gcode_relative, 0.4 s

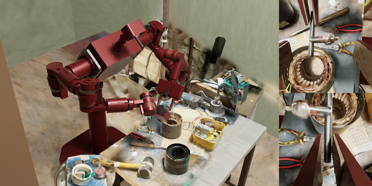R 612 -50 165, -7 54 -84, 99 14 0, 8. L 585 15 201, 7 -53 -85, -99 -13 0, 67. Base. Camera 1453 -1154 1283, -55 61 -56, 74 67 0

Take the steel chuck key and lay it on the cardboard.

T1 G91 G1 X0.0 Y0.0 Z0.0 A0.0 B0.0 C0.0 S0.0
T2 G91 G1 X1.1 Y-19.4 Z-31.3 A0.5 B-0.1 C-0.7 S61.3
